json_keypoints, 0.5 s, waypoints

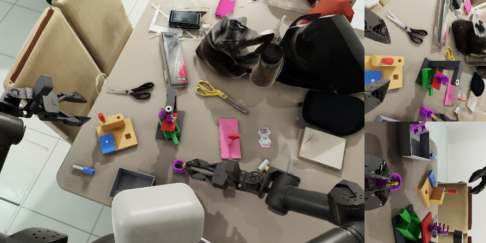R 365 -60 58, 29 89 -35, 95 -31 1, 13. L 505 304 189, 29 -70 -66, -93 -38 0, 65. Camera 32 -48 1164, 42 2 -91, 7 -100 1
{"right": {"points": [330.6, -166.7, 99.0, 349.9, -54.6, 57.5, 380.9, -64.6, 57.6]}, "left": {"points": [470.4, 387.6, 268.1, 465.6, 287.8, 189.3, 544.2, 319.9, 189.5]}}

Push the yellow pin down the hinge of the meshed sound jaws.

{"right": {"points": [332.5, -161.2, 123.4, 351.3, -48.6, 82.9, 383.8, -59.1, 83.2]}, "left": {"points": [470.4, 387.6, 268.0, 465.0, 287.6, 189.2, 544.8, 320.2, 189.4]}}
